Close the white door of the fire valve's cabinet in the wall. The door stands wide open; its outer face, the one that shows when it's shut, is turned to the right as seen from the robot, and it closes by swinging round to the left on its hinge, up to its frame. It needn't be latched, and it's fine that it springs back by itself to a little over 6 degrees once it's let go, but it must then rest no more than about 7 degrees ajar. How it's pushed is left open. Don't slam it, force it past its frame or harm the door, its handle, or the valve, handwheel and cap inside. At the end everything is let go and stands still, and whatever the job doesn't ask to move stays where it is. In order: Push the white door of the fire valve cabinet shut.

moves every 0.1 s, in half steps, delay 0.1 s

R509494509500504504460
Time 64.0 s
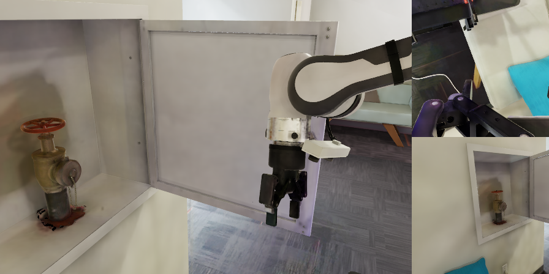C520 R541603393495594467430473433088e643511351

R519488515499508508460
R540472533498518519460
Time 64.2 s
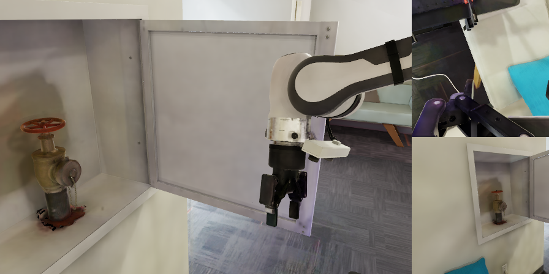C520 R542603393495594467430473434075e643512351

R561460549499528528460
R580444562498534539460
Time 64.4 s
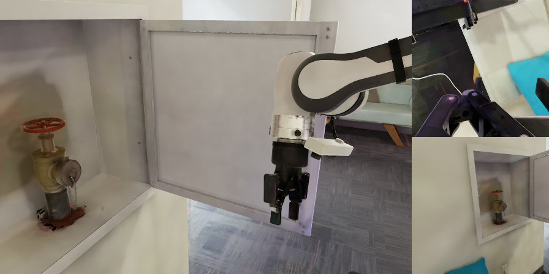C520 R544601397489594467427470439056e646513349

R593436567500536544460
R600432571500536548460
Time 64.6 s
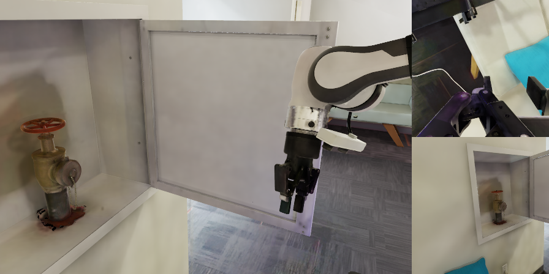C520 R549598402481593467425465444042e650515345

R602430572500536548463
R605430575500534548472
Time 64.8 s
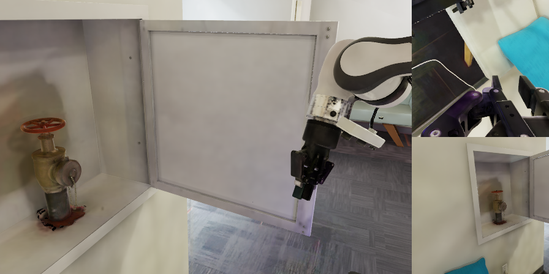C520 R558591411464589471424454454019e658521338

R605428579501534547482
R605426588501532547491
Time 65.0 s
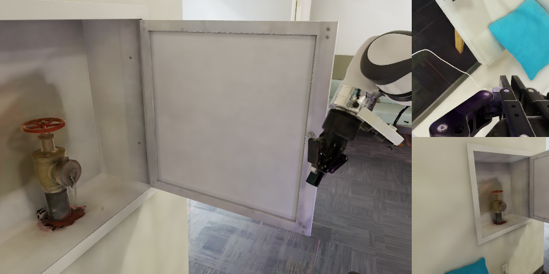C520 R565586418451583475426445462001e662526332

R607424598503530547500
R606418611503526547500
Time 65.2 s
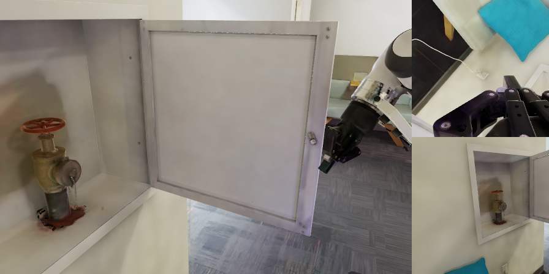C520 R573581425440577481429437468000e665530329

R603414622503524547500
R595412632502522545500
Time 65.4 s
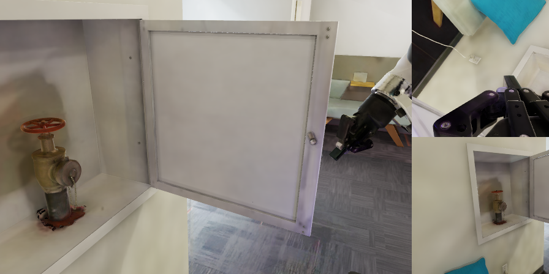C520 R581576433429570487435429472001e667532328

R588414642501520542500
R576420654500514539500
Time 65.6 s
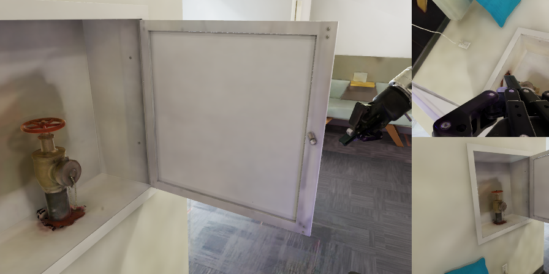C520 R589570443421561493442422476001e669532331

R566424667501510538500
R544432677501506533500
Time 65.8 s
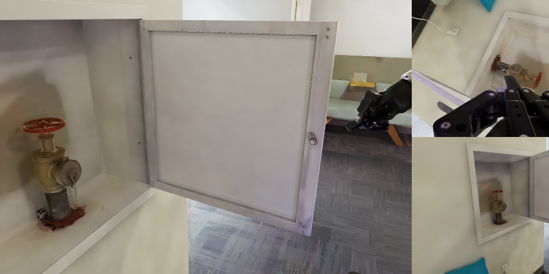C520 R595564453414552496450416479001e671531337

R529438681502504529500
R497450674502502525500
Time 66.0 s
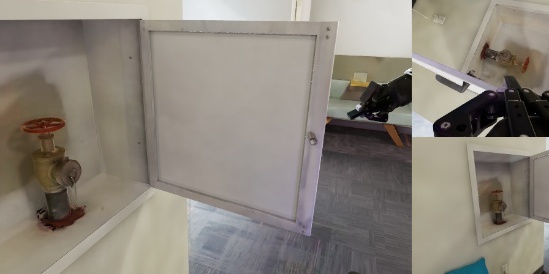C520 R598561462411545498456412480000e672530344

R473458663503500523500
R440468644503498519500
